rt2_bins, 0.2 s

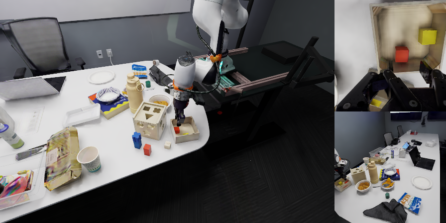R 432 344 92, 5 2 -100, 23 97 3, 50. Camera 710 888 732, -27 -68 -68, -93 36 0

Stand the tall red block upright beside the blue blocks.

0 129 128 124 130 129 125 111
